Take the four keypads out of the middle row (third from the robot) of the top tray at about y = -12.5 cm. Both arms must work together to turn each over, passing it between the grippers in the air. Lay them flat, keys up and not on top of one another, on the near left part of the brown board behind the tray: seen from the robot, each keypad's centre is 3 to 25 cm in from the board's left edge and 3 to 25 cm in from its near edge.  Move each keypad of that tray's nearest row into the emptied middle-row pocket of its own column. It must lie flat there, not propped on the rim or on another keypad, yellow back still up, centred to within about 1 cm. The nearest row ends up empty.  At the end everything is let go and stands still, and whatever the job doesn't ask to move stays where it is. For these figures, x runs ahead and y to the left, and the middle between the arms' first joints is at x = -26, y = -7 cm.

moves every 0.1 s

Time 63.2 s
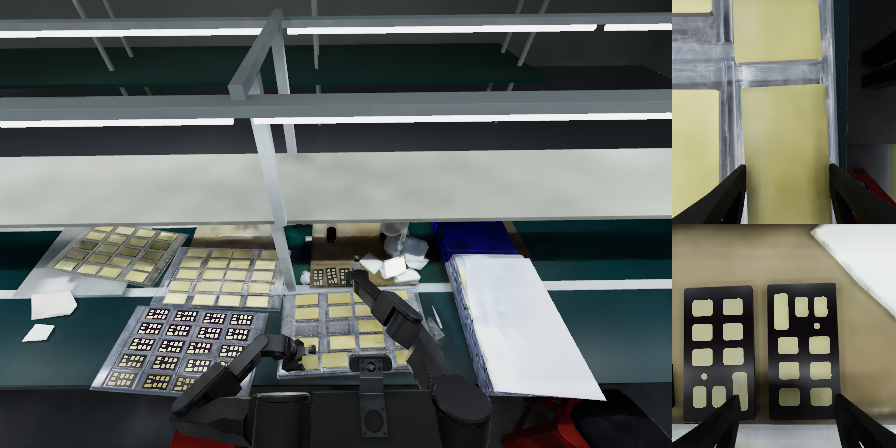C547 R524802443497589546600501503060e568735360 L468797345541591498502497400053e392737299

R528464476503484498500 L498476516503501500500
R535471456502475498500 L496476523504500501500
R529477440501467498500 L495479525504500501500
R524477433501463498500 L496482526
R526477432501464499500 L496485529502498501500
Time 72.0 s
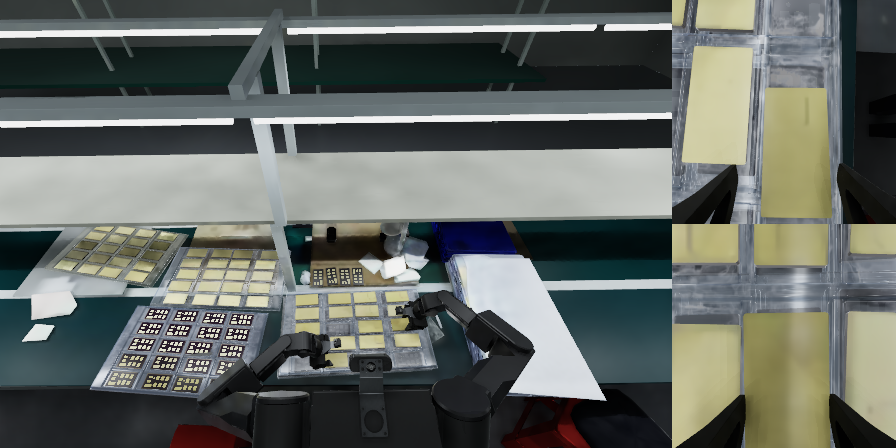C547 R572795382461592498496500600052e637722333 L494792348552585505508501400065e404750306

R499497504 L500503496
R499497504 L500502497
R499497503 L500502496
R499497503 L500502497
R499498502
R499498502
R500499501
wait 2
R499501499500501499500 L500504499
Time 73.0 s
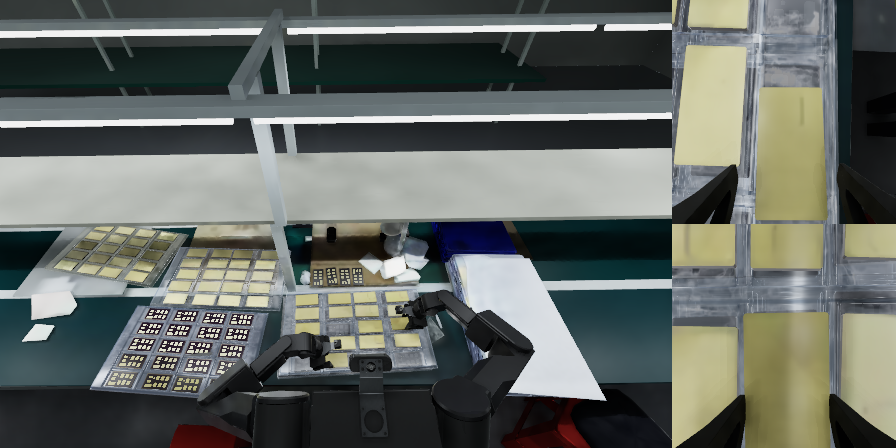C547 R572795383460592499496500600052e637723333 L495792348552585504507500400065e404750306

R498504497 L500508497499501501500
R497505495 L499509497
R497507494 L501508499
R497507494 L501507500
R497507495 L501506500
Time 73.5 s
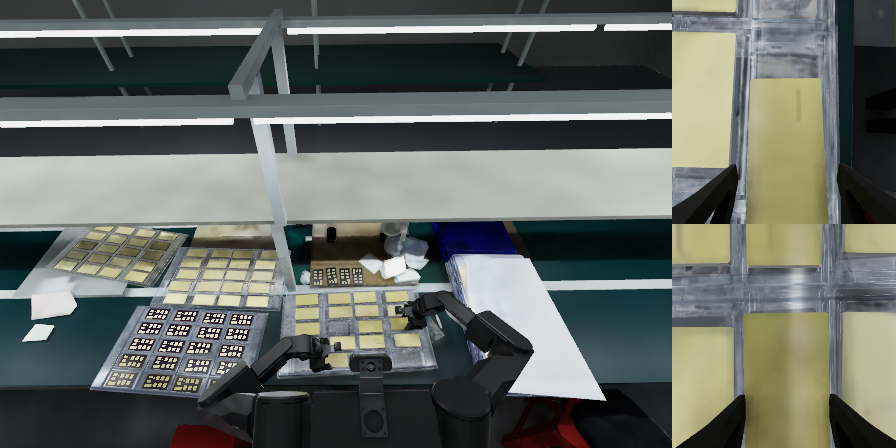C547 R572796383461592500497499600052e637723333 L494796347551586503506499400065e404751305

R498506495 L501504501
R499506495 L501504501
R499506496 L501503500
R499505496 L501503499
R500505497 L501502500
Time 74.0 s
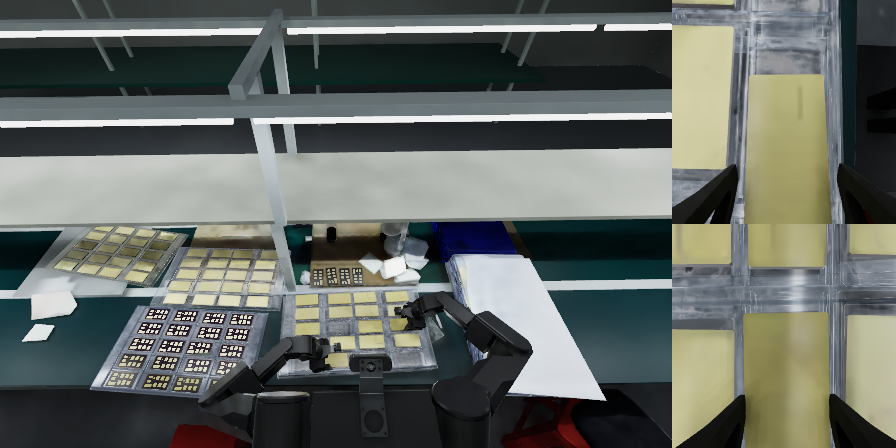C547 R571797382461592499496499600052e637724333 L494798347551586503507500400065e404751305

R500504497
R500504497
R499503497
R500502498
hold
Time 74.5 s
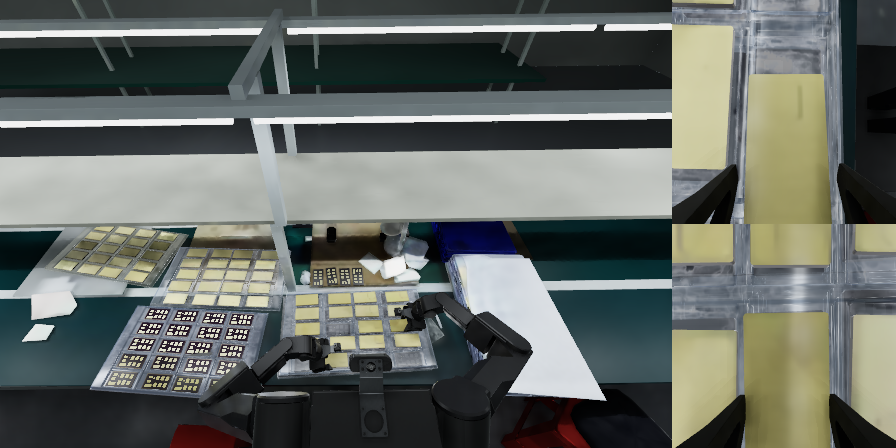C547 R571798382461592499496500600052e637724333 L494798347551586503507499400065e404751305

hold
hold
hold
hold
R500500500500501500514 L500500500500501500481
R500500500499501499507 L500500500500501500481
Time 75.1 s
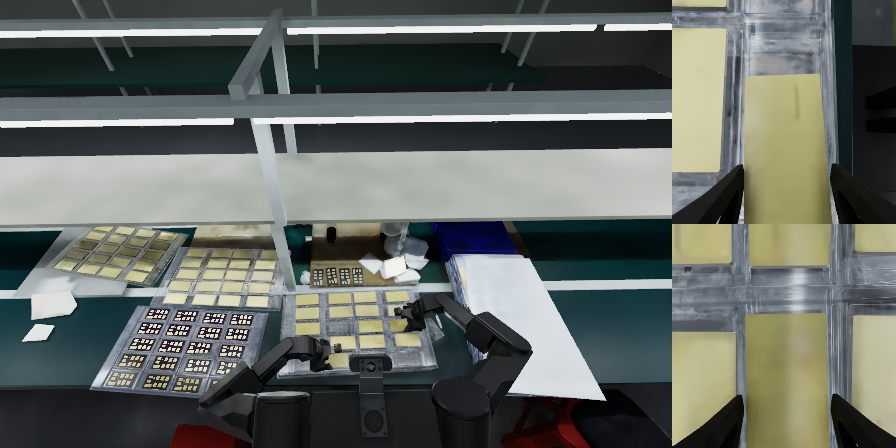C547 R571798382461592499497499600056e637724333 L494798346551586502505499400056e405751305

R500495500 L499495503501499500491
R498489504 L498488504501499500494
R501481506 L500480507501501500494
R503474506 L500474511501501499494
R513463505503500500505 L504468530504501496504
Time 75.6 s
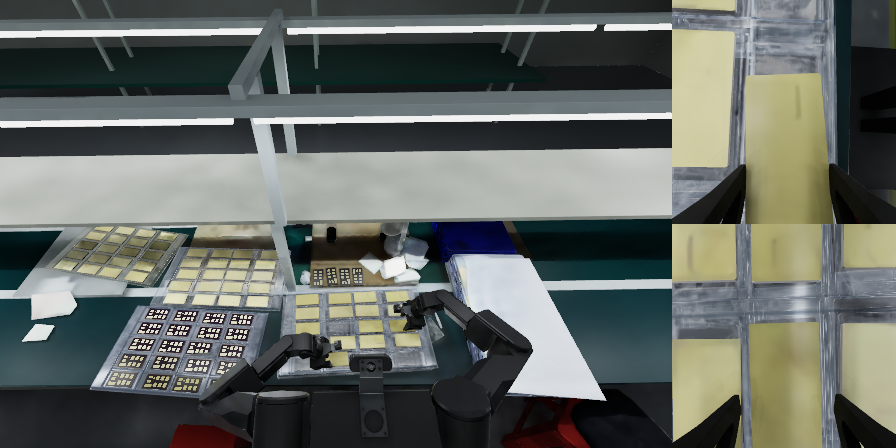C547 R570792382460592497497502600060e637722333 L495794348551586500506497400053e405750308

R521455501502499500506 L506466543504502495500
R532459502 L507472557503501495500
R531466503503501498500 L508479566503500495500
R523479500 L507490561502499495500
R518486501 L506497555501499496500
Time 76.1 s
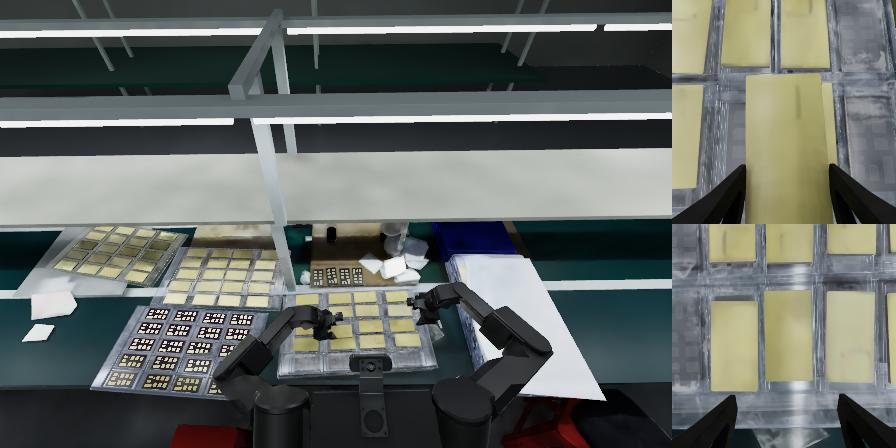C547 R581779382461592498497501600064e644713329 L499786372559581501503499400053e411747324

R511491502 L502508534
R507492504 L500513522
R506493503 L499513507
R506493503 L500511503
R506493503 L500507501
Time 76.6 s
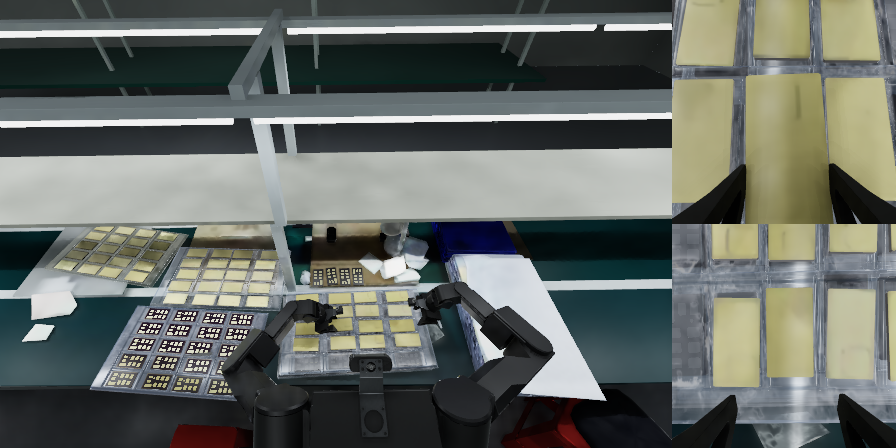C547 R581778382461592498496501600064e644712329 L499792380559581502504500400053e416748328

R506494503 L500507500
R504496502 L500503499
R502498500
L500497500
L500496500
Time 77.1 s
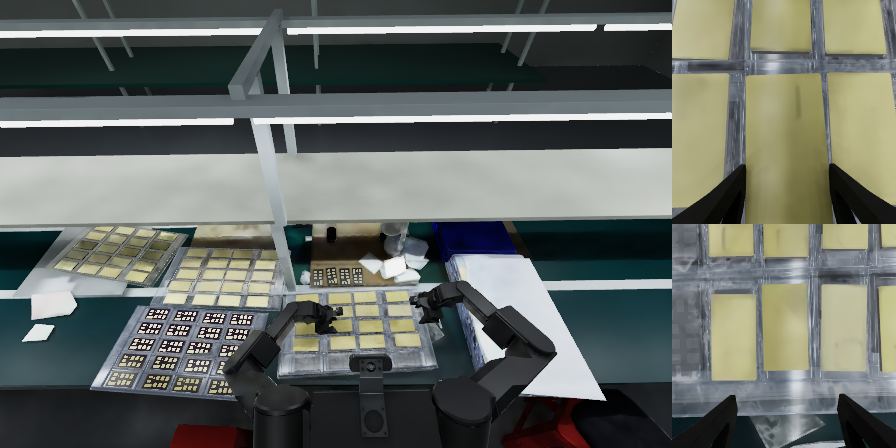C547 R583777382461592499498500600064e645711328 L499794380559581502504499400053e417749328

L500496500
L500497500
L500497500
L500497500
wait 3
L500501501501502501500
L501504502501503502500
L502506503501502502500
L503506503
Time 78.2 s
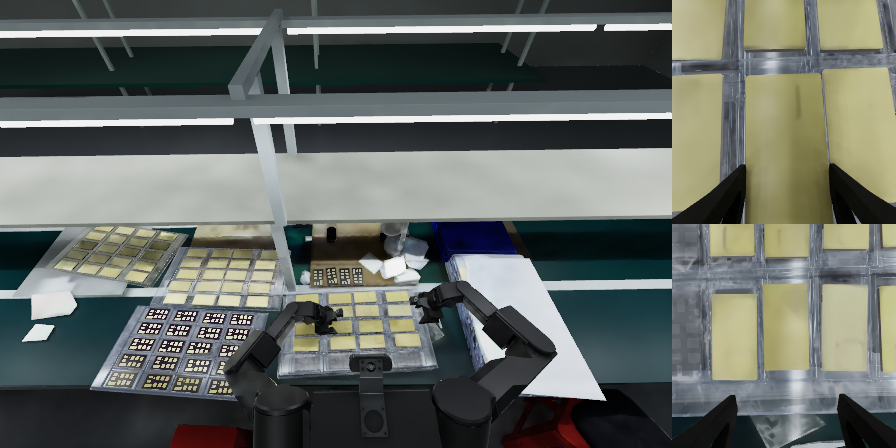C547 R583776382461592499497500600064e645711328 L499795379558581501501500400053e417749328

L503505502
L501505502
L501505502
L502505502
L502504502
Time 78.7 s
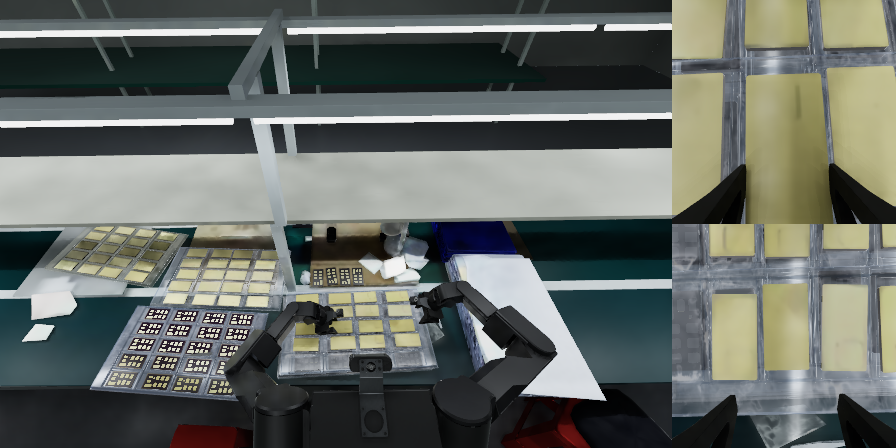C547 R583776382461592499497500600064e645711328 L499796380558581501501501400053e418750328

L502504502
L501504502
L501503502
L502503501
L502503502
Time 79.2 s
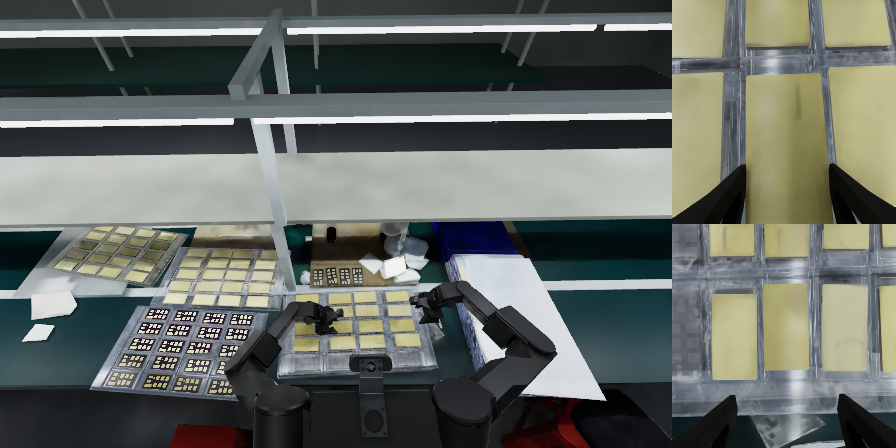C547 R583776382461592499497500600064e645711328 L500797380558581501501501400053e418750328

L501502501
hold
hold
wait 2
L500499503500500501500
L500499506
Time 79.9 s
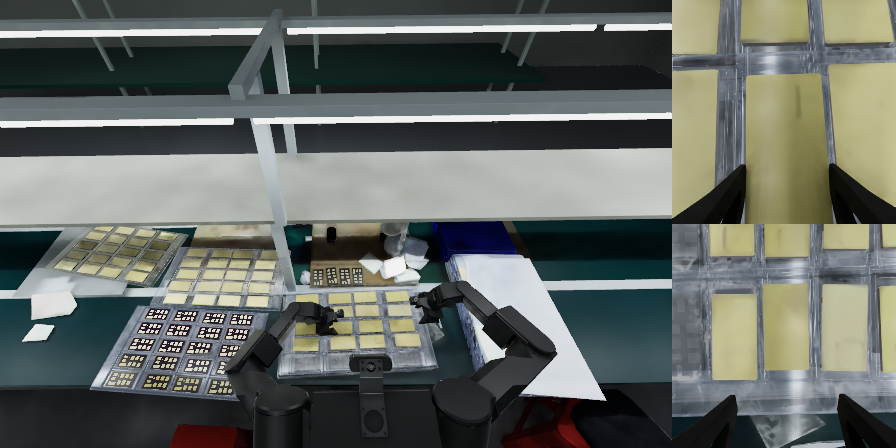C547 R583776382461592499497500600064e645711328 L500798380557582500501500400053e418750329

L501497506
L502496505
L501497502500500500514
L501497502500501500507
L502497502
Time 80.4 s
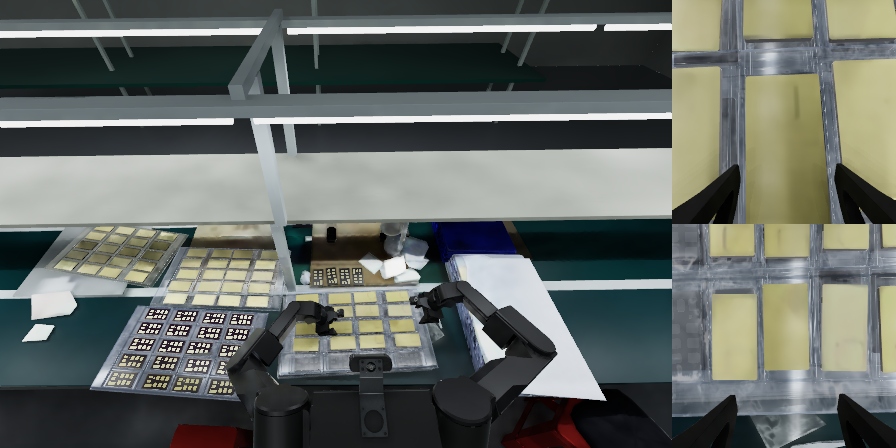C547 R583776382461592499497500600064e645711328 L499798381556583500500500400061e419750330

L502497503
L501498501
hold
hold
L500495503
L500491504
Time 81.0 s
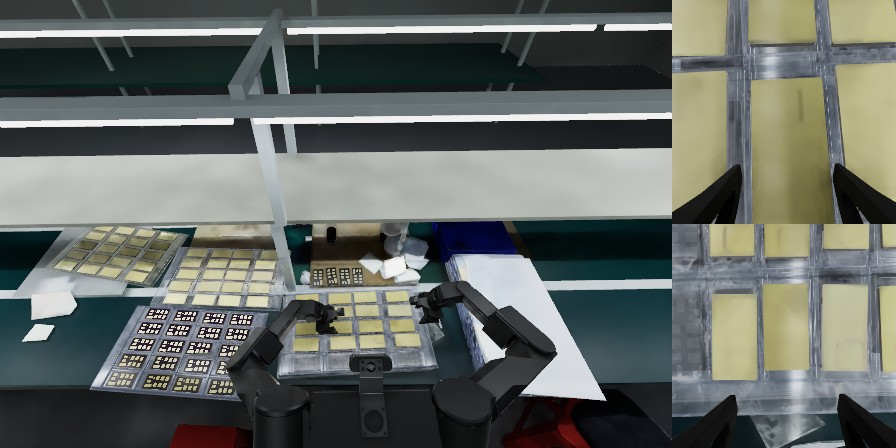C547 R583776382461592499497500600064e645711328 L500797381556583500500500400060e419749330

L498482503
L495477500
L480469497502500500506
L462464496502500500506
L441468497502499502500
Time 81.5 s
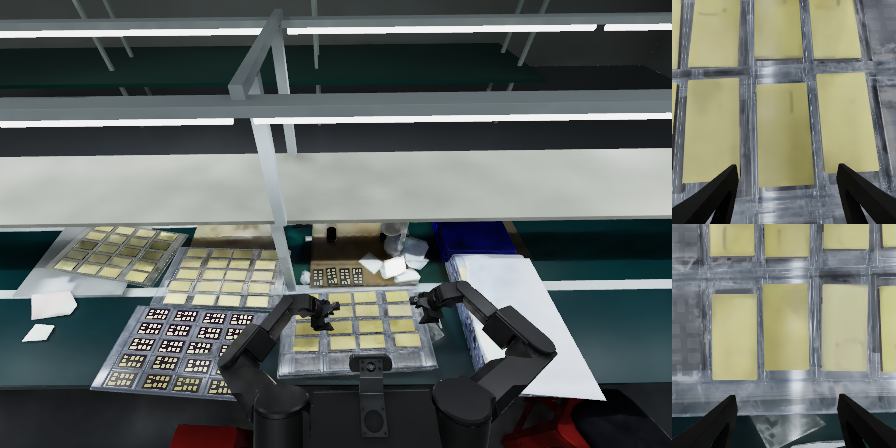C547 R583776382461592499497500600064e645711328 L493784380558581498500498400065e412743330

L434472498502499502500
L442479499
L450485501502498501500
L468490501
L473495502
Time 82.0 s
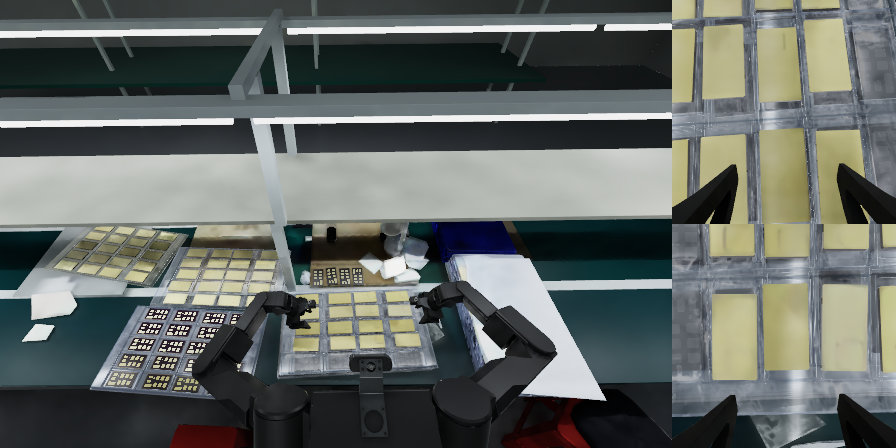C547 R583776382461592499497500600064e645711328 L473777379557582499499500400065e400733323

L483497502
L488498502
L491498501
L491498501
L491498501
L491498501
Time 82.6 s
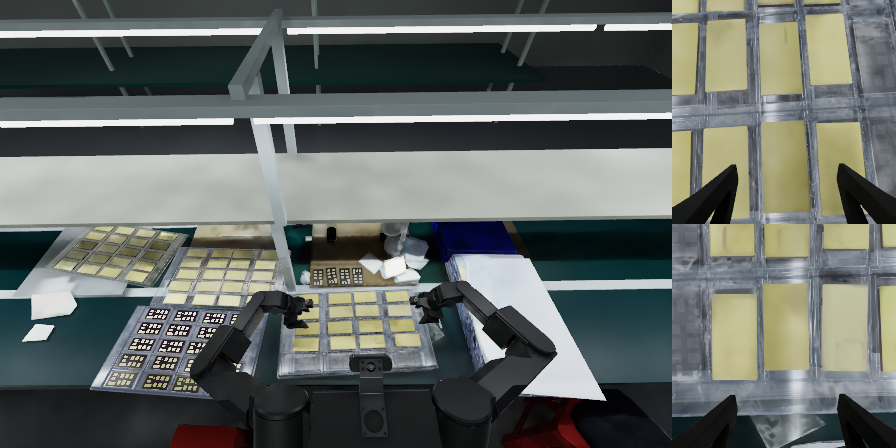C547 R583776382461592499497500600064e645711328 L470777379557582500500500400065e399732322

L493499500
L496500500
hold
hold
hold
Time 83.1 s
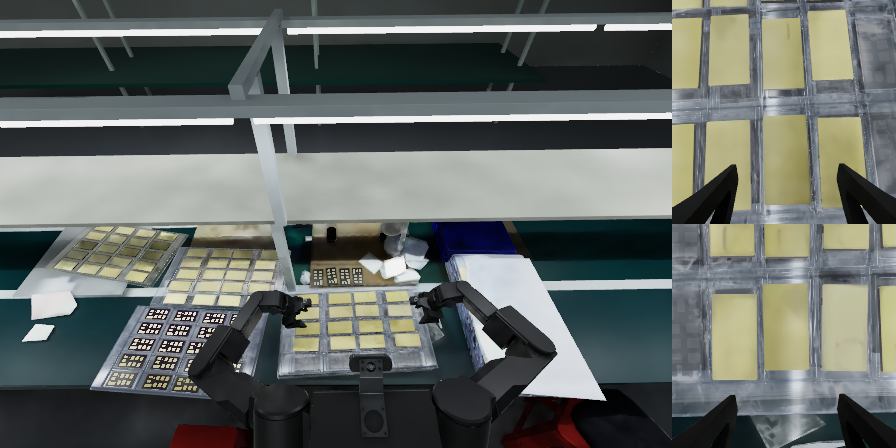C547 R583776382461592499497500600064e645711328 L469776380557582500500500400065e398731322

hold
hold
hold
hold
hold
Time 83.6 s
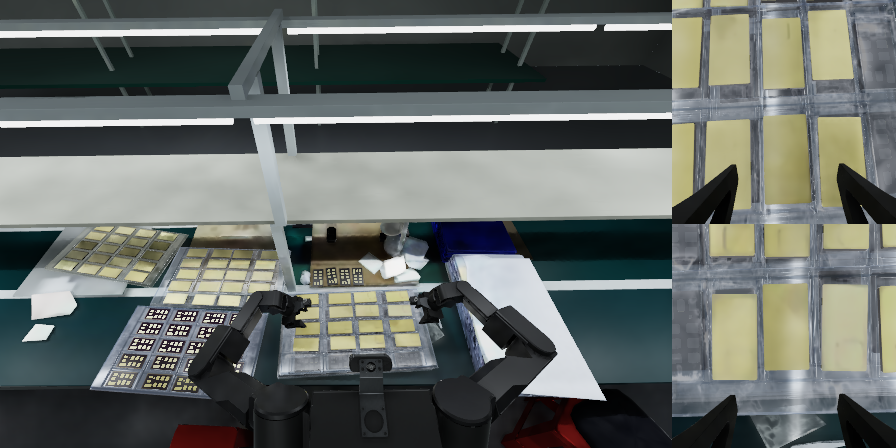C547 R583776382461592499497500600064e645711328 L469776380557582500500500400065e398731322

hold
hold
hold
hold
hold
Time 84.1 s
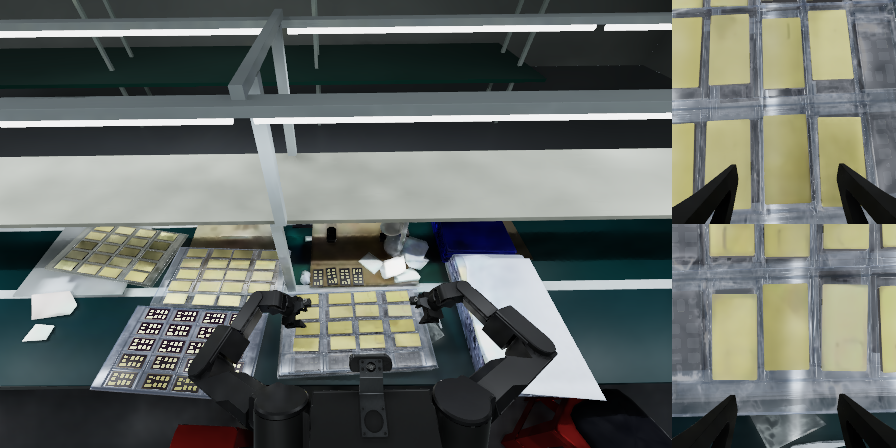C547 R583776382461592499497500600064e645711328 L469776380557582500501500400065e398731322

done
